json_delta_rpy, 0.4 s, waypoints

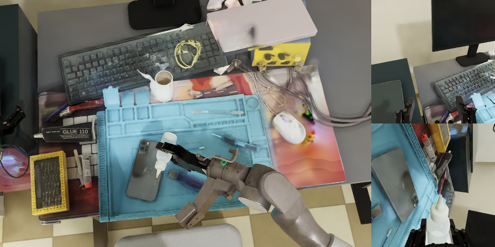R 354 -7 111, 52 72 -46, 32 34 89, 36. L 471 328 236, 92 -28 -27, -29 -96 2, 70. Camera 91 -23 1058, 33 -4 -94, -13 -99 0

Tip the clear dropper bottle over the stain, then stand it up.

{"right": {"position": {"x": -23.1, "y": -48.4, "z": -9.4}, "rotation": {"roll": 18.6, "pitch": 23.6, "yaw": -11.3}, "grip": 0.33}}
